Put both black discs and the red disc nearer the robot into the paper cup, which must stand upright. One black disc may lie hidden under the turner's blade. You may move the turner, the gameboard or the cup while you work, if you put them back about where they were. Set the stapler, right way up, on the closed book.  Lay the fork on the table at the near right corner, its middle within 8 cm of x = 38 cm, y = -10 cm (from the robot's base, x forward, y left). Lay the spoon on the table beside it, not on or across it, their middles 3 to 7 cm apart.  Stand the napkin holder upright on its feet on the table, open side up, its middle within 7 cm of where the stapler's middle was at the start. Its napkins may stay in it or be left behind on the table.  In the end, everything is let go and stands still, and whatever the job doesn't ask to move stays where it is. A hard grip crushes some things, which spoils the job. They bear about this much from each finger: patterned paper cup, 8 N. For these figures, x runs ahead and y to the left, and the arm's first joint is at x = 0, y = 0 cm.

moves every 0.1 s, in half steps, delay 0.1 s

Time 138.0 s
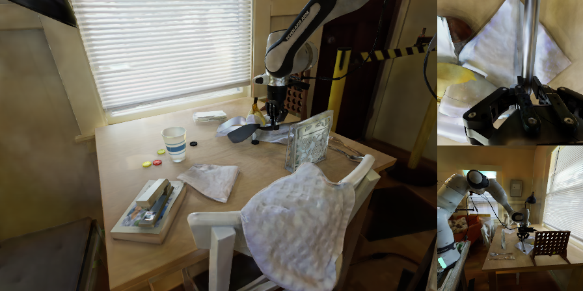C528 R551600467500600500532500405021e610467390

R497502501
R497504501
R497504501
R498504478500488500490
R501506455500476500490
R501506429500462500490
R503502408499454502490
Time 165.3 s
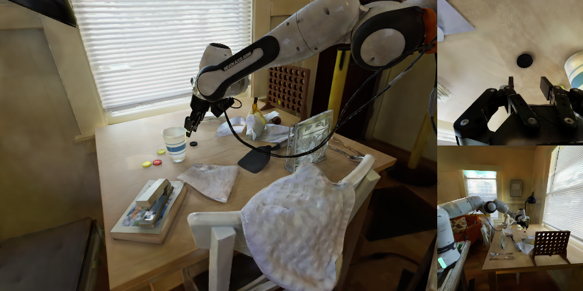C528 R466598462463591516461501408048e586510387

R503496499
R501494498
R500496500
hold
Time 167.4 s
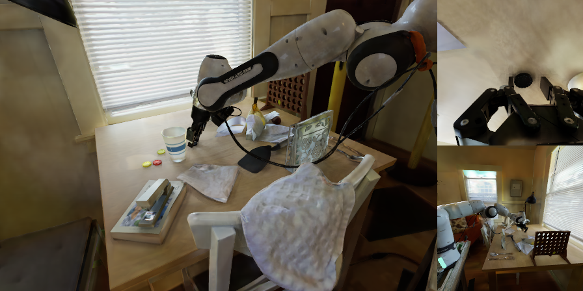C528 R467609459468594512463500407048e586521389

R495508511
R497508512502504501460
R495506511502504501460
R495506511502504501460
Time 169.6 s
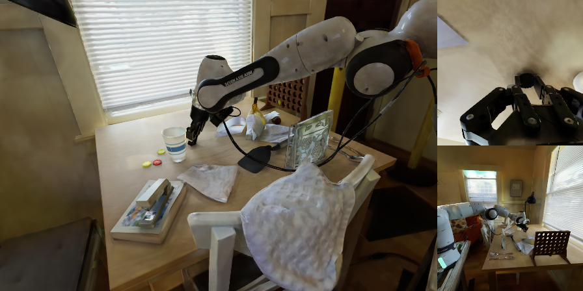C528 R466608461467593515461501408029e587525390

R504424495
R509440495
R511456494
R511464494
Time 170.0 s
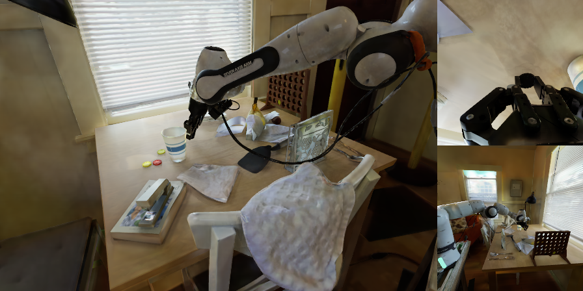C528 R465602462467593515461500408029e586521389

R509466493
R507464494
R506464496
R510474497
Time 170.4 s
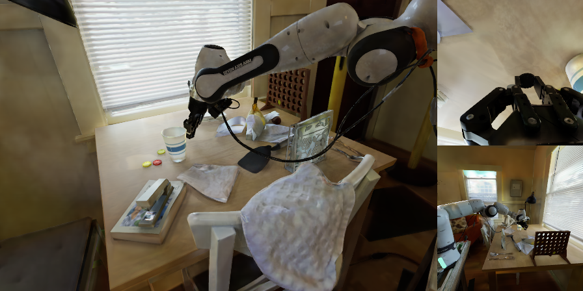C528 R465600461467593515461501408029e586518389

R513490499
R517506500
R515518500
R509518499
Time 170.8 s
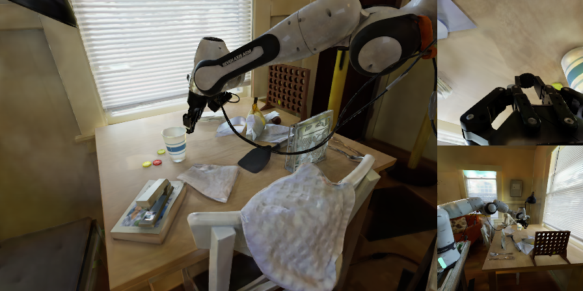C528 R466595461468593515461502408029e586513388

R500512500
R494504500
R491498501
R490498503
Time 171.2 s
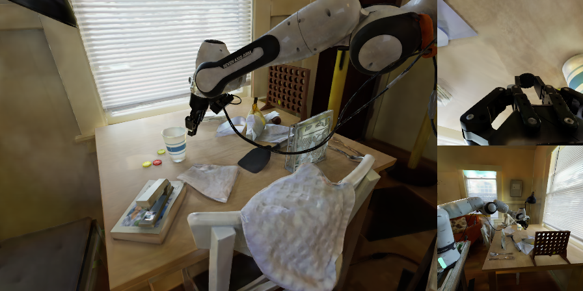C528 R467597461469594514461501408029e586513388

R492498503
R493498501
R493500501
R495500502
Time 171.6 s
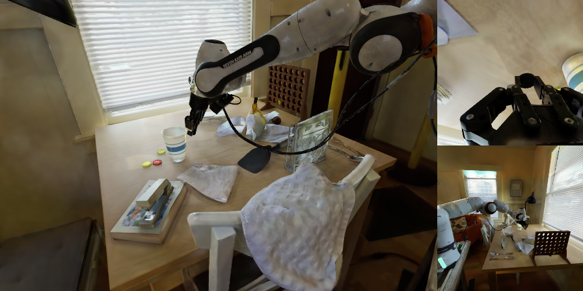C528 R467597461468594514461501408029e586513388

R495500502
R495500502
R497502501
R497504501
R499506502
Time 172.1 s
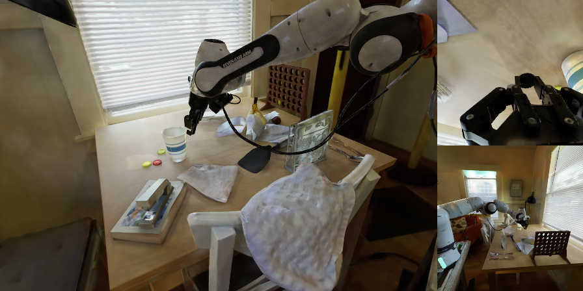C528 R466597461468594515461501408029e586513388

R499504502
hold
hold
R503498503
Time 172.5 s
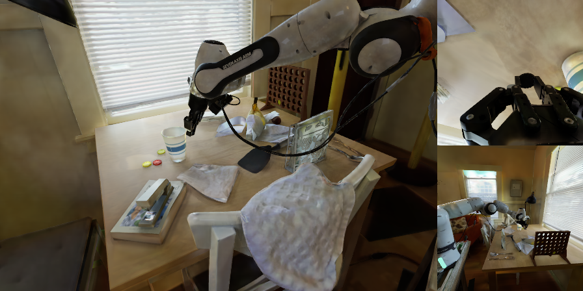C528 R466597461468593515462501408029e586514388

hold
hold
hold
hold
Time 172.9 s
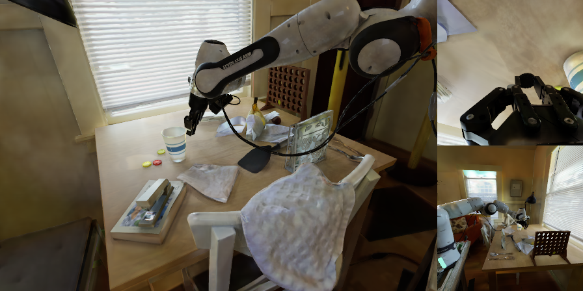C528 R466597461467593515461501408029e586514388

hold
R501476492
R498452488
R496424477
R494406467
R494404450
R499410439
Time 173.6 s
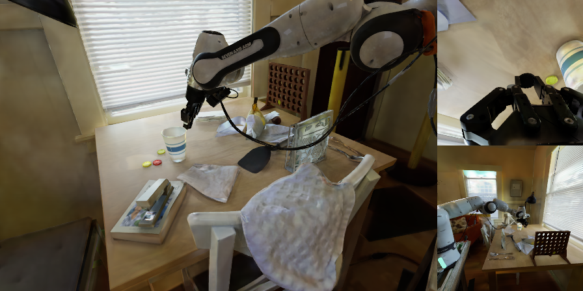C528 R463588460465593515463501407029e586510387

R500432425498504495490
R502450416498504495490
R510472433499504493490
R511486440499506493490
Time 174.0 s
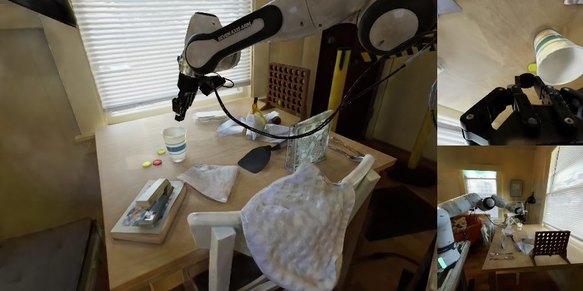C528 R459577450465593514463500407029e585502383

R514494450500506494490
R513498453500506494490
R513496458502504494490
R512496464504504495490
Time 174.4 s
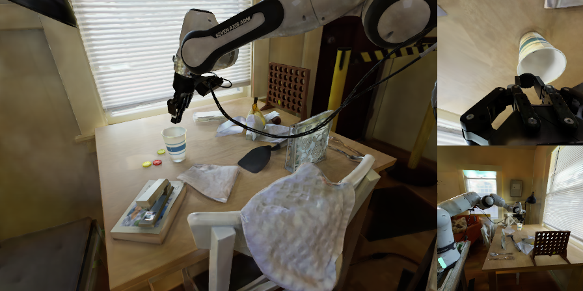C528 R457576442466593512463499407029e584499379

R514496471503504497490
R514496477503504497490
R515498480503504497490
R512498481503504497490
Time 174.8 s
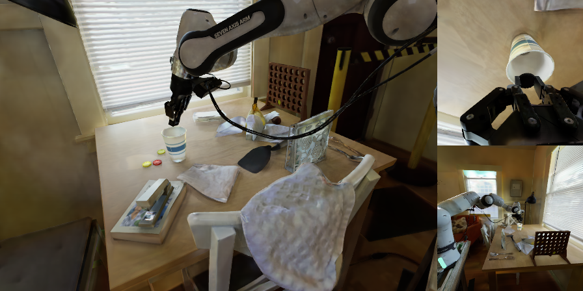C528 R456576437466593512463498407029e584498377

R512498481505504498490
R511496483505504498490
R513496488505504498490
R516494493505504498490
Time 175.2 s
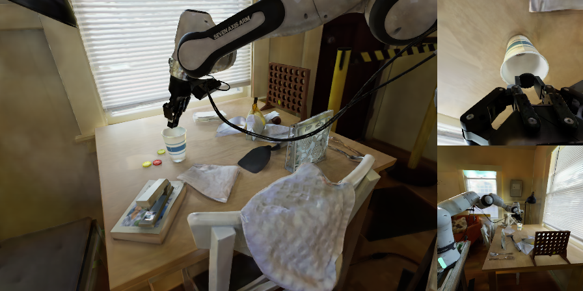C528 R456577435466594512463498407029e583497376

R516494498505504498490
R517494500505504498490
R517494500505504498490
R518494499505504498490
R519498497
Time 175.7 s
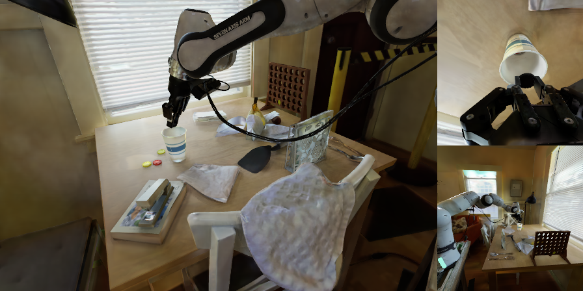C528 R455576435466593513462499407029e584497375

R521508496
R520520498
R517526500
R510522502
